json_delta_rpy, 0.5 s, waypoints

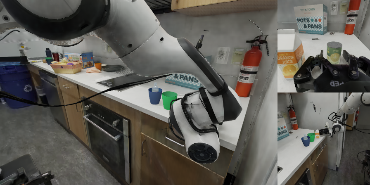R 794 -248 224, 96 26 -12, 26 -97 -1, 64. Camera 162 -385 537, 71 61 -37, 65 -76 0

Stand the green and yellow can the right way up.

{"arm": {"position": {"x": -1.6, "y": -1.0, "z": 2.5}, "rotation": {"roll": 0.0, "pitch": 0.0, "yaw": 0.4}, "grip": 0.28}}
